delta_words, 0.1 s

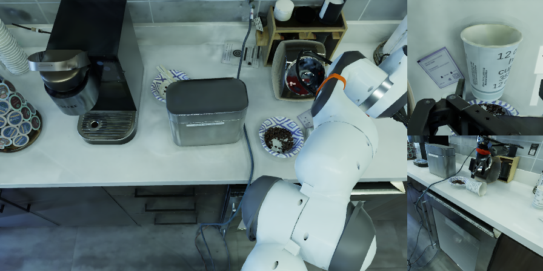R 431 878 478, -14 99 1, 1 1 -100, 88. Camera 992, 0 89 45, 100 0 0

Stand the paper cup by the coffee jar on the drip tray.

R left 3 down 2 away 7 cw 1 tipleft 4 close 1
